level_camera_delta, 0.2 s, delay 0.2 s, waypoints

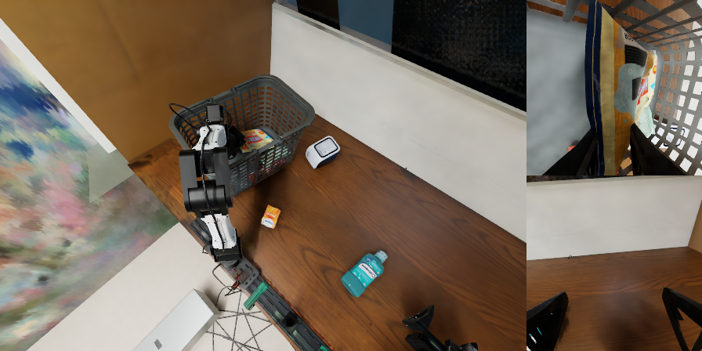R 438 638 -23, 74 8 67, 67 2 -74, 97. L -85 693 561, 35 82 46, 64 -57 52, 28. Camera 819, 0 85 52, 100 0 0

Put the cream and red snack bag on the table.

R500500500500500500500 L487444502509501502472
